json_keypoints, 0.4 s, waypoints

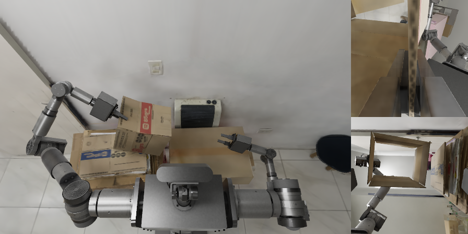R 406 -241 315, 30 95 6, 2 5 -100, 80. L 396 287 573, -26 -82 -52, 8 -55 83, 2. Camera -109 17 1438, 51 2 -86, 1 -100 -2
{"right": {"points": [369.3, -355.1, 308.3, 404.7, -243.6, 364.9, 406.7, -238.4, 265.0]}, "left": {"points": [426.8, 385.3, 635.2, 397.1, 281.1, 582.4, 395.2, 293.4, 563.9]}}

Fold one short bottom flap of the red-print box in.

{"right": {"points": [369.4, -355.2, 308.1, 404.7, -243.7, 364.7, 406.9, -238.5, 264.9]}, "left": {"points": [414.9, 331.1, 642.6, 382.0, 229.1, 587.7, 380.6, 240.5, 571.1]}}
